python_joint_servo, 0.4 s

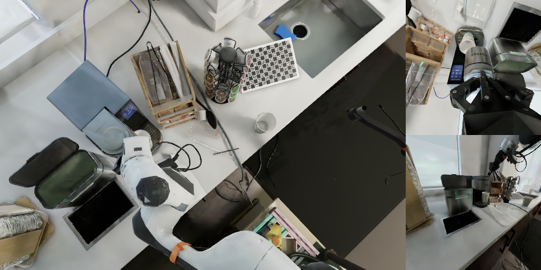R joints 54 -12 -47 -122 -14 149 7, 646 59 346, 57 7 -82, -13 99 0, 0. Camera 395 -52 1188, 14 -13 -98, -66 -75 1
arm.servo_j([0.943, -0.211, -0.819, -2.130, -0.252, 2.595, 0.120])
arm.gripper.move(0.000)

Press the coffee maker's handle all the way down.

arm.servo_j([0.916, -0.237, -0.797, -2.175, -0.298, 2.624, 0.162])
